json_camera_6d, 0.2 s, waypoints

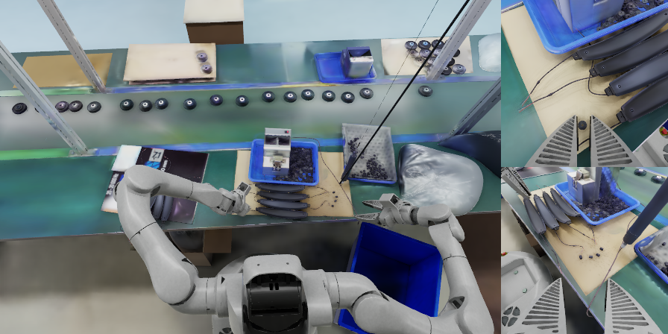R 474 185 1308, -49 5 87, 61 -70 38, 69. L -22 181 1414, 22 18 96, 84 46 -28, 19. Camera 1341, -2 -49 -87
{"right": {"position": [0.474, 0.185, 1.308], "rotation": [-0.625, -0.717, -0.309, 0.612, -0.695, 0.377], "gripper": 0.069}, "left": {"position": [-0.022, 0.181, 1.414], "rotation": [0.493, -0.869, 0.045, 0.841, 0.462, -0.282], "gripper": 0.019}}

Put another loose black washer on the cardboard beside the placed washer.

{"right": {"position": [0.475, 0.185, 1.308], "rotation": [-0.623, -0.720, -0.305, 0.617, -0.692, 0.373], "gripper": 0.070}, "left": {"position": [-0.022, 0.180, 1.402], "rotation": [0.490, -0.870, 0.048, 0.842, 0.459, -0.283], "gripper": 0.021}}
